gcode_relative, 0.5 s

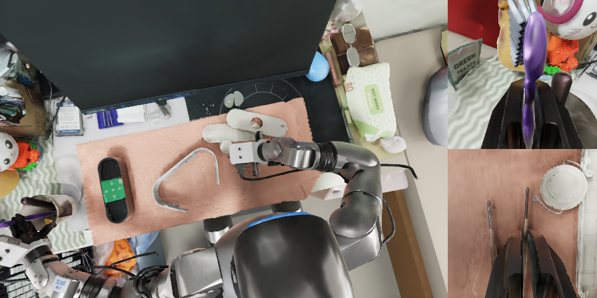R 188 -10 12, 4 48 -87, 99 -12 -2, 5. L 157 547 139, 79 53 -30, 56 -83 1, 7. Camera 165 55 750, 8 -2 -100, -22 -98 0

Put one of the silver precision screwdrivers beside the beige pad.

T1 G91 G1 X-0.4 Y0.3 Z0.0 A0.0 B0.0 C0.0 S0.0
T2 G91 G1 X-0.4 Y-0.4 Z-0.3 A0.1 B0.2 C-0.2 S0.0
